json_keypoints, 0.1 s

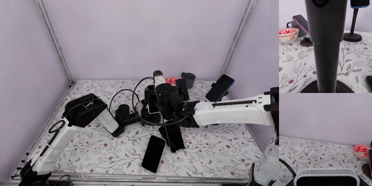R 354 -46 250, 96 22 -17, 23 -97 2, 76. L 390 -49 52, 42 -91 -3, -91 -42 0, 16. Camera -174 4 668, 76 3 -64, 2 -100 -2
{"right": {"points": [238.6, -72.5, 270.8, 342.7, 1.1, 249.2, 364.8, -92.2, 251.1]}, "left": {"points": [339.3, 59.4, 55.7, 373.6, -57.0, 52.3, 406.5, -41.7, 52.3]}}

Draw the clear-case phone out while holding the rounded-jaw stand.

{"right": {"points": [250.6, -74.0, 304.3, 344.1, 2.0, 265.5, 368.7, -74.2, 259.0]}, "left": {"points": [335.9, 66.5, 34.5, 377.6, -45.9, 23.7, 395.7, -37.3, 22.9]}}
